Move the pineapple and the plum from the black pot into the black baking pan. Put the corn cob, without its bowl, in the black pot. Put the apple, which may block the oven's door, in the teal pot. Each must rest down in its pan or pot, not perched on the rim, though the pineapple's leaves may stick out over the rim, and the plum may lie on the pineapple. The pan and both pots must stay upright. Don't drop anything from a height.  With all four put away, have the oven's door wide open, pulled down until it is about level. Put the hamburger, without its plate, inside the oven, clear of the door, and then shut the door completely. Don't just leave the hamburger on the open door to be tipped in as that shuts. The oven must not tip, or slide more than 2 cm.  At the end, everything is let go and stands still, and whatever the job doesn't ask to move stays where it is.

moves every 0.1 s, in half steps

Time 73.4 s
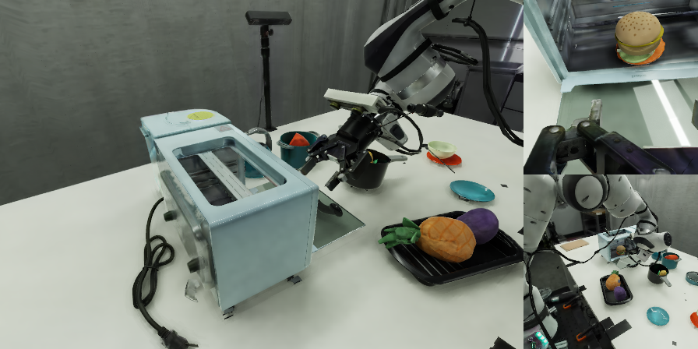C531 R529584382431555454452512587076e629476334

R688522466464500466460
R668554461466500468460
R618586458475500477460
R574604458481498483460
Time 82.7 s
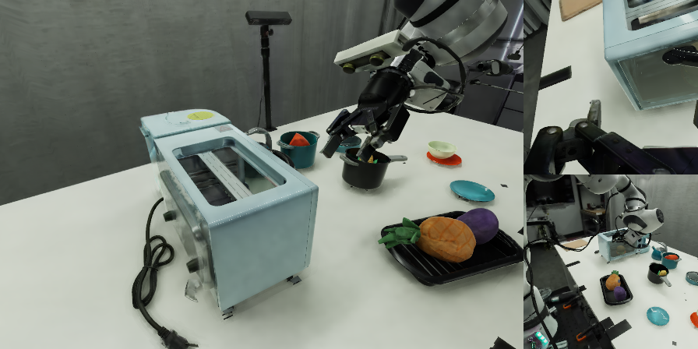C531 R532560361440557444456535583083e633459315

done
